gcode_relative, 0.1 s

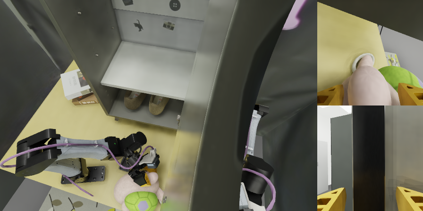R -158 -93 485, -3 91 42, 100 3 1, 49. L -49 -13 103, -67 -59 -44, -73 41 55, 54. Camera -153 -39 889, 50 -3 -86, -7 -100 0

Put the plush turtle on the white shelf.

T1 G91 G1 X0.0 Y0.0 Z0.0 A0.0 B0.0 C0.0 S49.6
T2 G91 G1 X0.0 Y0.0 Z0.0 A0.0 B0.0 C0.0 S55.2
